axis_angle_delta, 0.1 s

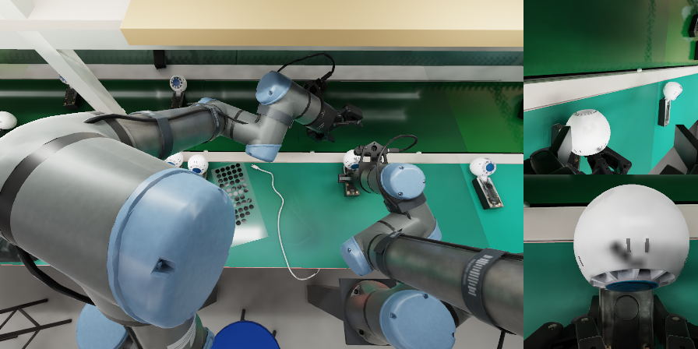R 391 -295 26, 41 0 -91, 0 -100 0, 44. L 477 -250 166, 5 -77 -64, 5 -64 77, 87. Camera 79 -2 764, 40 1 -92, 1 -100 0

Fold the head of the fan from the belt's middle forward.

right position: 0.1 0.0 -0.1; rotation: -0.01 1.00 0.01 2.0; gripper: 6.8
left position: 0.0 0.0 0.0; rotation: -0.63 0.64 0.45 0.1; gripper: 8.8
